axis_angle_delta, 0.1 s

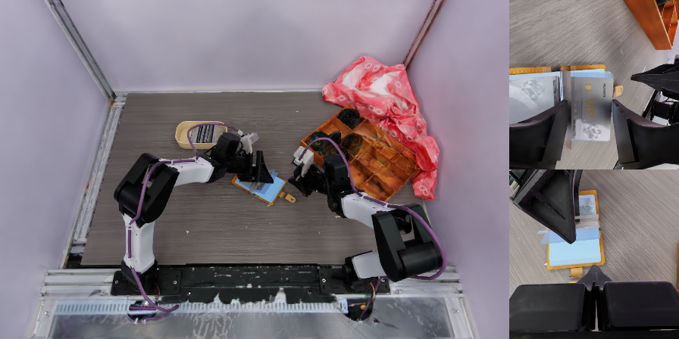R 306 -136 67, 53 73 -44, 81 -59 0, 0. L 326 -51 38, 20 -80 -56, -38 -59 71, 57. Camera -158 -29 966, 49 1 -87, -1 -100 -2

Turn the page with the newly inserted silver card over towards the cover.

right position: 0.5 1.4 0.7; rotation: 0.78 -0.34 0.52 3.2
left position: 0.0 0.0 0.7; rotation: -0.83 0.54 -0.11 4.6; gripper: 5.5
